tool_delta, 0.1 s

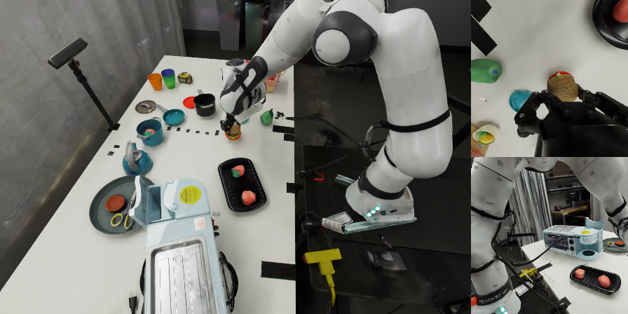R -9 769 787, -2 100 1, -71 0 -70, 63. Camera 823, 0 78 63, 100 0 0

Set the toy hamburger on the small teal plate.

R476455478500502500460
